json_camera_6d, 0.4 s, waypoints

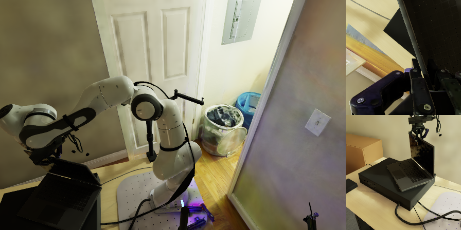R -547 222 949, 14 68 72, -58 64 -50, 14. Camera 1000, 0 -76 -65
{"arm": {"position": [-0.547, 0.222, 0.949], "rotation": [0.802, 0.352, -0.482, -0.581, 0.644, -0.497], "gripper": 0.014}}

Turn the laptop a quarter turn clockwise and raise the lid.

{"arm": {"position": [-0.504, 0.227, 0.940], "rotation": [0.555, 0.530, -0.641, -0.820, 0.480, -0.312], "gripper": 0.000}}
